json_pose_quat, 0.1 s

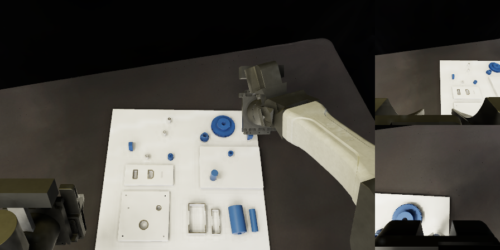R 437 -236 45, 49 -11 -87, -20 -98 0, 9. L 320 177 192, 84 -22 -49, -25 -97 2, 48. Camera 141 20 744, 44 -14 -89, -25 -97 3
{"right": {"position": [0.437, -0.236, 0.045], "rotation": [0.029, 0.961, -0.099, 0.255], "gripper": 0.009}, "left": {"position": [0.320, 0.177, 0.192], "rotation": [0.072, 0.858, -0.102, 0.498], "gripper": 0.048}}

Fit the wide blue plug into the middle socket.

{"right": {"position": [0.436, -0.232, 0.087], "rotation": [0.029, 0.960, -0.102, 0.260], "gripper": 0.000}, "left": {"position": [0.317, 0.141, 0.176], "rotation": [0.118, 0.822, -0.137, 0.540], "gripper": 0.046}}
